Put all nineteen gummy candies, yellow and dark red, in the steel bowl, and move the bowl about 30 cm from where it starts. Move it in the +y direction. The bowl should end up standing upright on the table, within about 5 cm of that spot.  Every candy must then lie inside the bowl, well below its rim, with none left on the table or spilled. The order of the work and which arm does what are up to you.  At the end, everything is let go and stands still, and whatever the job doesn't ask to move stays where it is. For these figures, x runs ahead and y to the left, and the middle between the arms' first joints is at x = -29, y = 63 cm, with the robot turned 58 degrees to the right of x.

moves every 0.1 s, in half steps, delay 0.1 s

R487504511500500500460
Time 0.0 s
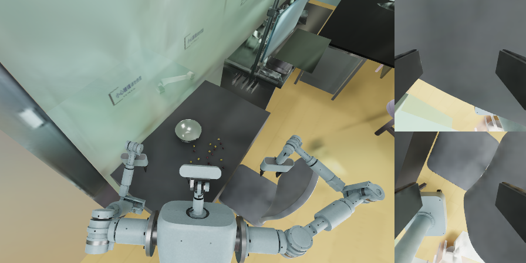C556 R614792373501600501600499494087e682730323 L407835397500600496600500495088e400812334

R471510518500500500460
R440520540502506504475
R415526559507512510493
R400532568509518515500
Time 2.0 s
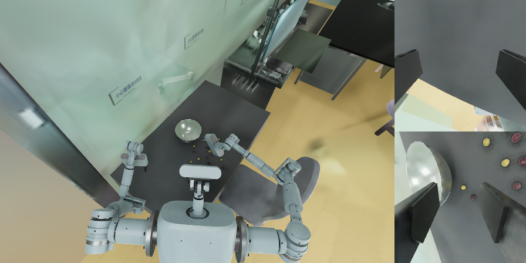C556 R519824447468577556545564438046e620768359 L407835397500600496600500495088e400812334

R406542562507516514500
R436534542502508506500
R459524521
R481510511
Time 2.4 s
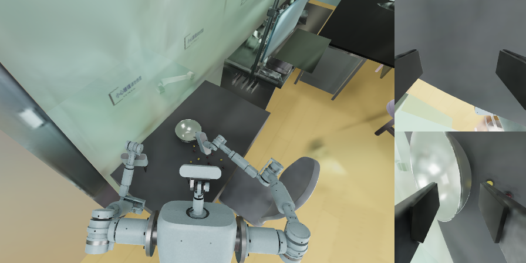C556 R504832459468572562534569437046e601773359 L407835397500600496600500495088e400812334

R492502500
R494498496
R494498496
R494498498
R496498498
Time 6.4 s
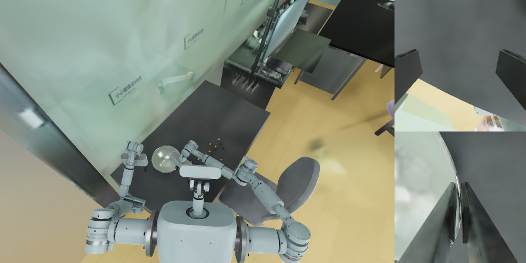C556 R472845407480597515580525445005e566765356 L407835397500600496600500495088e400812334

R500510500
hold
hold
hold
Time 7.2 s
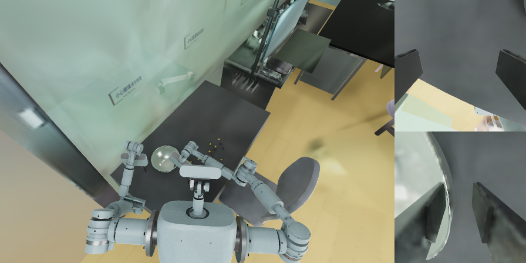C556 R471845406479597515580526446030e566766356 L407835397500600496600500495088e400812334

R519444491500496500500
R531424490
R548456493502466494500
R564490494503438488500
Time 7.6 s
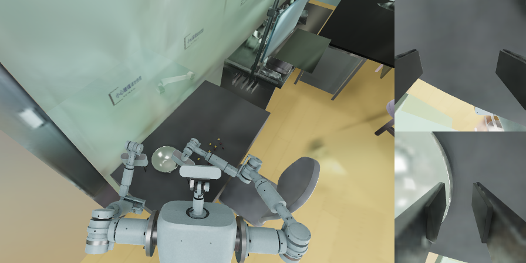C556 R476834403479597513584525452030e573763360 L407835397500600496600500495088e400812334

R562510496503430486500
R552518499501428486500
R550524499501428484500
R550526499501426484500
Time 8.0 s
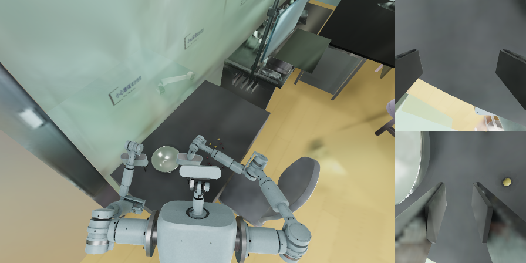C556 R488836402485599504599515503030e579761363 L407835397500600496600500495088e400812334

R548528499501426484500
R548528499503426486500
R554540497503434486500
R562554496501440486500
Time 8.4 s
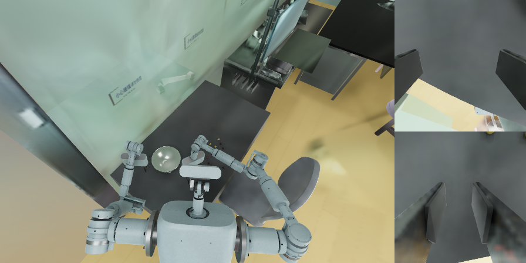C556 R499842402495600500582504556030e581759363 L407835397500600496600500495088e400812334

R544550497500468492500
R524544499500492498500
R510524499
R504508500
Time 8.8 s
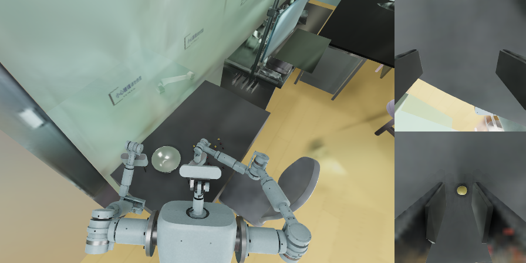C556 R506851402500600501569500573030e584761363 L407835397500600496600500495088e400812334

hold
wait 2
R502518502
R506536504
R506534500
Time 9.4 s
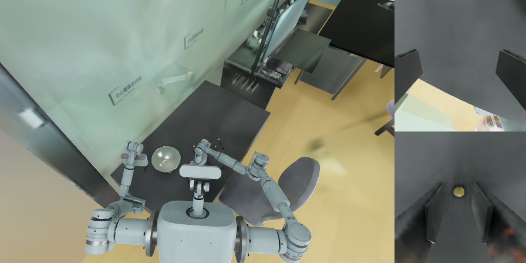C556 R507854402500600501569500573030e584762363 L407835397500600496600500495088e400812334

R500524498
R498512498500502500470
R500504500500502500470
R496482500500500500487
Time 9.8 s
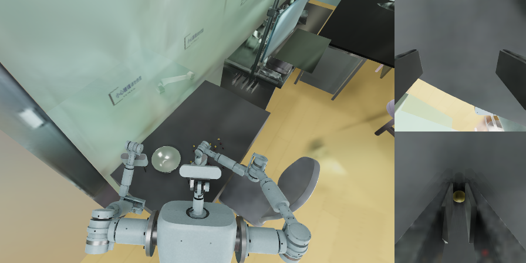C556 R508859402500600500569500572010e583764362 L407835397500600496600500495088e400812334

R490464501500500500493
R460436508506496508493
R431408516513494515493
R411406519517494521493
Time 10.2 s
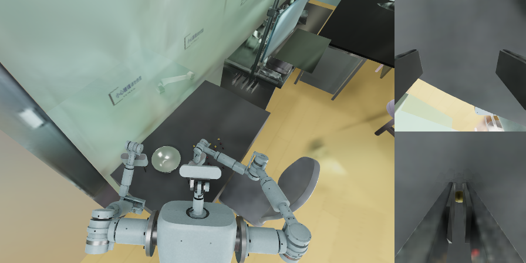C556 R502849403497600503568500573008e583761363 L407835397500600496600500495088e400812334

R399408520522492527493
R391422523524490531493
R381434527526488532493
R386490529526488530493e475532484
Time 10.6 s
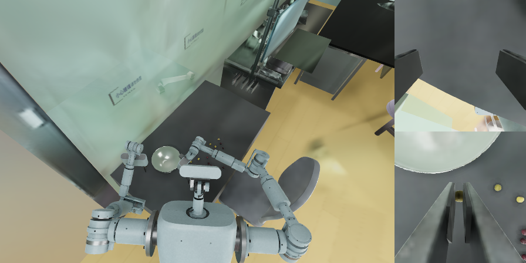C556 R479831408475595519563501578008e581757364 L407835397500600496600500495088e400812334

R390538531524490529493e468558470
R421586521515492521493
R443606518511494515493
R469588510504498506493
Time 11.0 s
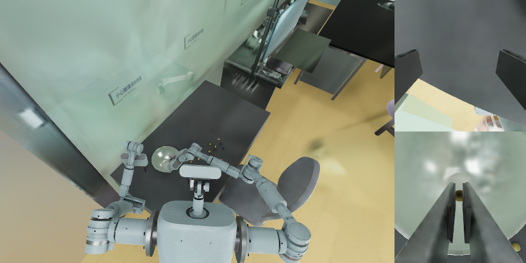C556 R458840416455584532557499582007e575766359 L407835397500600496600500495088e400812334

R482556503
R490524501
R498506498
hold
